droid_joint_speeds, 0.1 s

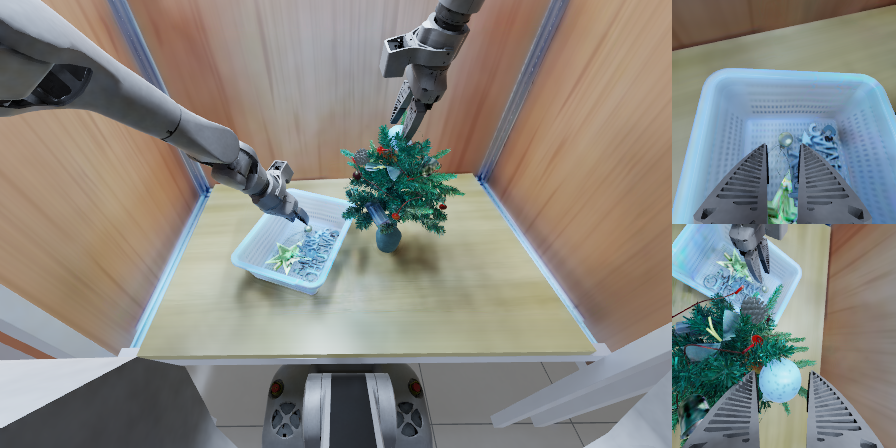R joints 63 -24 -143 -83 58 -19 48, 516 -127 372, 31 14 -94, 93 14 33, 66. L joints -35 27 152 -83 -134 10 3, 502 146 83, 41 -26 -87, -37 -92 11, 42. Base. Head 0 45. Camera -115 27 679, 71 0 -71, 0 -100 -1

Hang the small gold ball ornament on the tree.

[0.00, 0.00, 0.00, 0.00, 0.00, 0.00, 0.00, 0.43, 0.34, -0.24, -0.09, 0.54, -0.04, 0.05, -0.15, 0.62, 0.000, 0.000, 0.00, 0.00, 0.00]
